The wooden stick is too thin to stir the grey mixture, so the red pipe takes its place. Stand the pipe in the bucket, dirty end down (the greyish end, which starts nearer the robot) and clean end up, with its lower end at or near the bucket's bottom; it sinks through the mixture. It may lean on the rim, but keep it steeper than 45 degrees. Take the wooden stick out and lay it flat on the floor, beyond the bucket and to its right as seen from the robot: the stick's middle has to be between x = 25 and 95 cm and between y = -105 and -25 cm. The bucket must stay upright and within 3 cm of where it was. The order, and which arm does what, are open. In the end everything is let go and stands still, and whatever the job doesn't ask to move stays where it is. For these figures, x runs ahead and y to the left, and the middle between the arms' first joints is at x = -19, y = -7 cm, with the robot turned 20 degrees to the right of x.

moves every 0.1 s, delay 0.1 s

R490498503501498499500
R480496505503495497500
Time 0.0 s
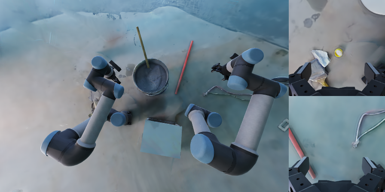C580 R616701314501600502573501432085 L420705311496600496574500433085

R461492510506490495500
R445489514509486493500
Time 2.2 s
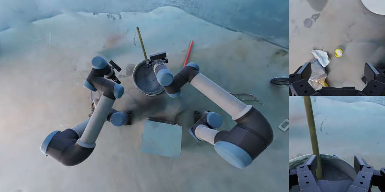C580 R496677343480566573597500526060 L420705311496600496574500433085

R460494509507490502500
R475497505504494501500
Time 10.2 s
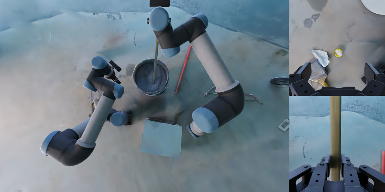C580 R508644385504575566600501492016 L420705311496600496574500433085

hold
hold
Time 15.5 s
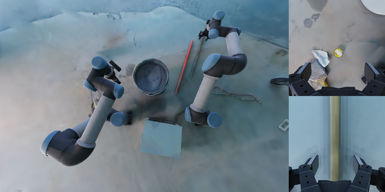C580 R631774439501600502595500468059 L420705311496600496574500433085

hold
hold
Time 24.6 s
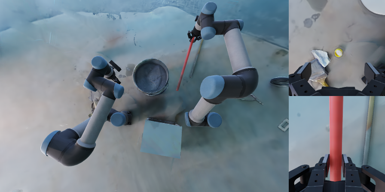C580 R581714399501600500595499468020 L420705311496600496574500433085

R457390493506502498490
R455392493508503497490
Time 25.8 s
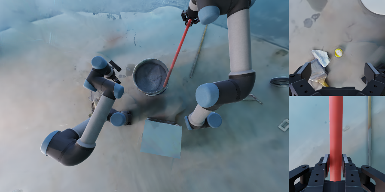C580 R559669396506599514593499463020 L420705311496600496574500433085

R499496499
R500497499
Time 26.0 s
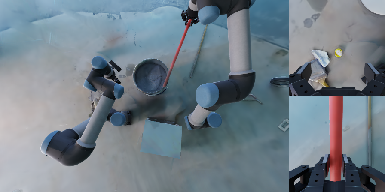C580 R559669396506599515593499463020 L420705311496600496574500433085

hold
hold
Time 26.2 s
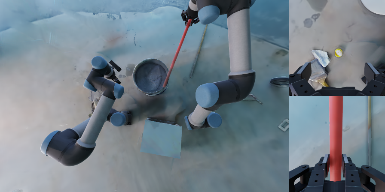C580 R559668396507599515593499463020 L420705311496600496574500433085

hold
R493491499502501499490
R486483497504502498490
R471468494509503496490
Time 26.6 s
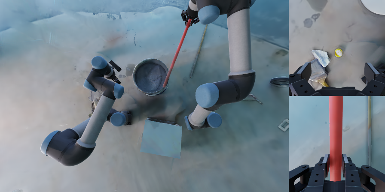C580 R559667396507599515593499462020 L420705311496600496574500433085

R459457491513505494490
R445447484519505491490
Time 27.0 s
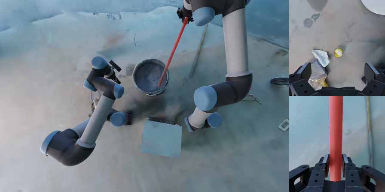C580 R548657393514595526591499459020 L420705311496600496574500433085

R422446457533502485490
R424461448534499485490
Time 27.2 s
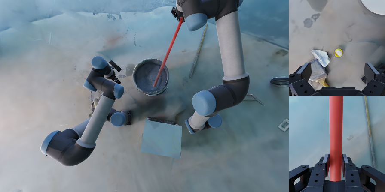C580 R539650389519590538591499458020 L420705311496600496574500433085

R426475442534497485490
R434498441532496486490
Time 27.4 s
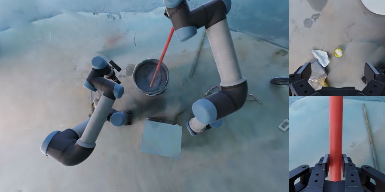C580 R530645383525582551591499458020 L420705311496600496574500433085

R442516443529495487490
R453535449524495490490
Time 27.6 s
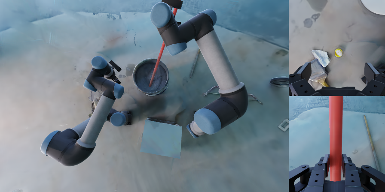C580 R522645376528573562591499460020 L420705311496600496574500433085

R461549455520496492490
R471559462514497494490
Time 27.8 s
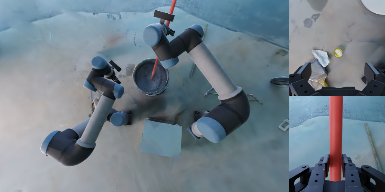C580 R516649370529565570592499461020 L420705311496600496574500433085

R478565468510498496490
R485565474506498497490
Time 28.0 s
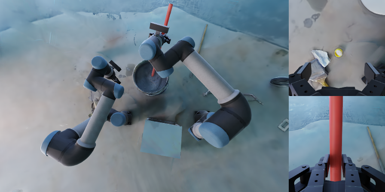C580 R513656365530561574593500463020 L420705311496600496574500433085

R489563479503499499490
R493556484
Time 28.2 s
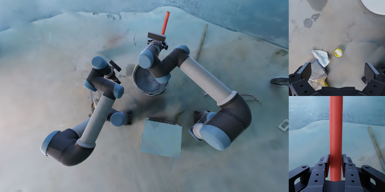C580 R511664363530559575593500463020 L420705311496600496574500433085

R495550487
R497541491
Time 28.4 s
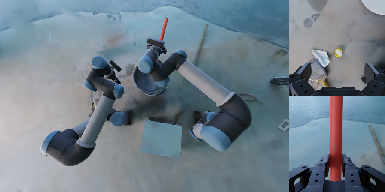C580 R510670361530558576593500463020 L420705311496600496574500433085

R498534493
R498525496
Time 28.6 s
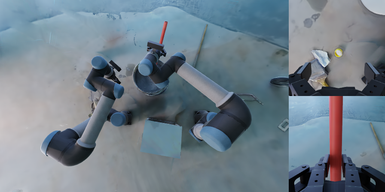C580 R510674360530558576593500463020 L420705311496600496574500433085

R499518497
R499513499
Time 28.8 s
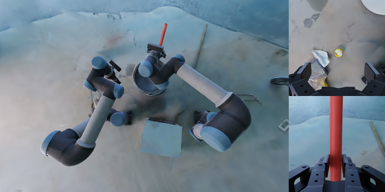C580 R510676359529558576593501463020 L420705311496600496574500433085

R499509500
R500508500
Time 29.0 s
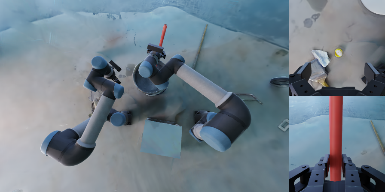C580 R510677359529558576593501463020 L420705311496600496574500433085

R500507500
R500506500
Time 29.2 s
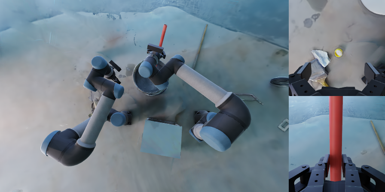C580 R510677359530558576593500463020 L420705311496600496574500433085

R500505500
R500503500
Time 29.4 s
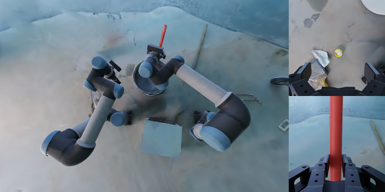C580 R510678359530558576593500463020 L420705311496600496574500433085

hold
hold
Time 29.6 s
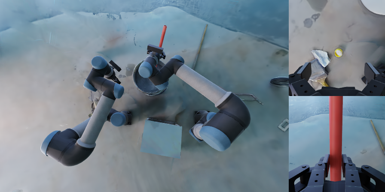C580 R510679359530558575593500463020 L420705311496600496574500433085

hold
hold
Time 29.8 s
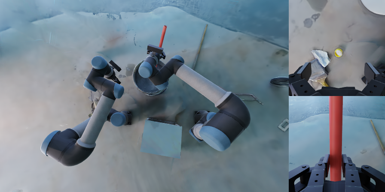C580 R510679359530558575593500463020 L420705311496600496574500433085

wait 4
R500499500500500500525
R500499500500500500525
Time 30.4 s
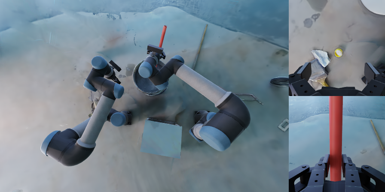C580 R510679359530558575593500463020 L420705311496600496574500433085

R500499500500500500525
R500498500500500500525
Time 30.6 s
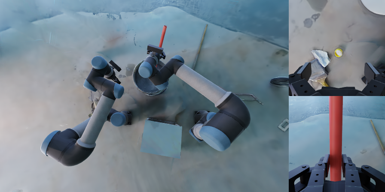C580 R510679359530558575593500463026 L420705311496600496574500433085

R500498500501500500519
hold
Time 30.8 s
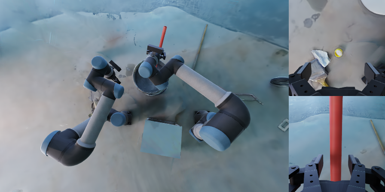C580 R510679359530558575593500463045 L420705311496600496574500433085

hold
hold
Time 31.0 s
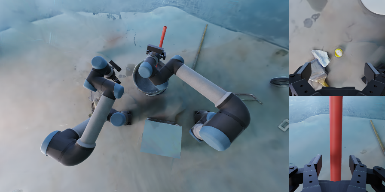C580 R510679359530558576593500463045 L420705311496600496574500433085

hold
hold
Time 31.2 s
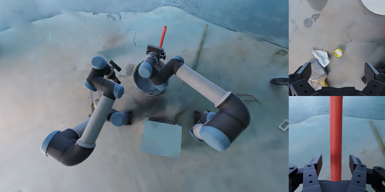C580 R510678359530558576593500463045 L420705311496600496574500433085

hold
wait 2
R498497494499500500540
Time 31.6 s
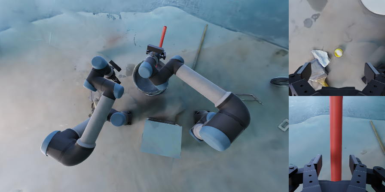C580 R510678359530558576593500463045 L420705311496600496574500433085

R495492488499500500540
R490483477499500500540
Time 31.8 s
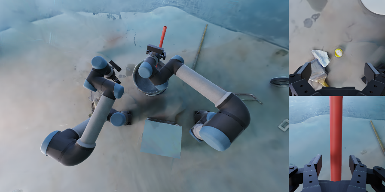C580 R509678358530558576593500463045 L420705311496600496574500433085

R486474468500500500540
R483466459500500500527
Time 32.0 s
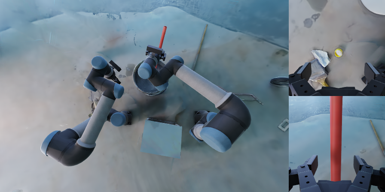C580 R508677355530558575593499463074 L420705311496600496574500433085

R480460453501500500511
R480460452
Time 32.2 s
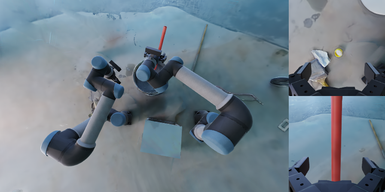C580 R506673350530558575593499463085 L420705311496600496574500433085

R481461454
R484466461
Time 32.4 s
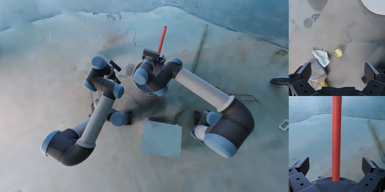C580 R504668344530558576593499464085 L420705311496600496574500433085

R487472468
R491479478
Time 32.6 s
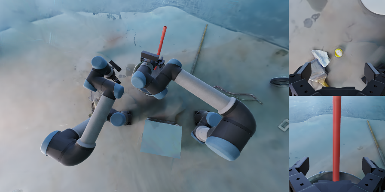C580 R502665339530558576593499464085 L420705311496600496574500433085

R495486487
R497491493
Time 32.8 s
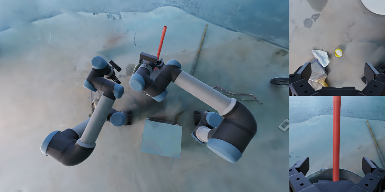C580 R501663337530558576593499464085 L420705311496600496574500433085

R499494497
R499495499
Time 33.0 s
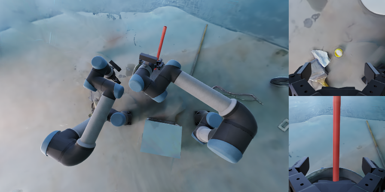C580 R501662336530558576593499464085 L420705311496600496574500433085

R500496499
R500496500
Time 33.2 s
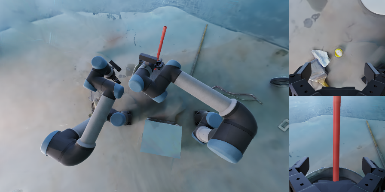C580 R501662336530558576593499464085 L420705311496600496574500433085

R500497500
hold
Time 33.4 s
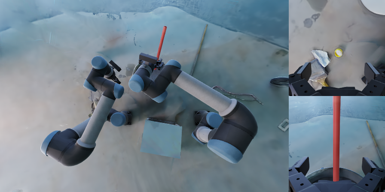C580 R501661336530558576593499463085 L420705311496600496574500433085

hold
hold
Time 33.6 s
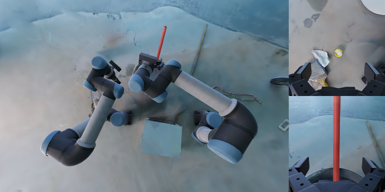C580 R501661336530558576593500463085 L420705311496600496574500433085

hold
hold
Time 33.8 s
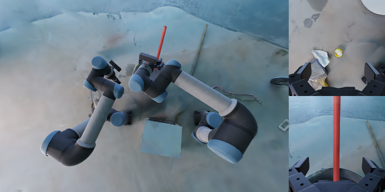C580 R501661336530558576593500463085 L420705311496600496574500433085

hold
hold
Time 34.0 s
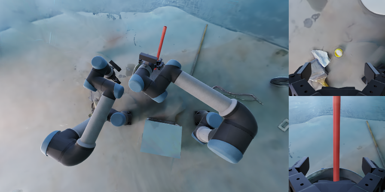C580 R501661336530558576593500463085 L420705311496600496574500433085

hold
hold
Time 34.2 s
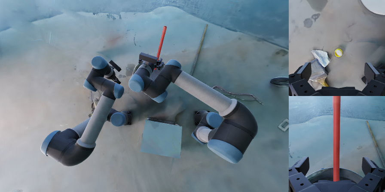C580 R501661336530558576593500463085 L420705311496600496574500433085

hold
hold
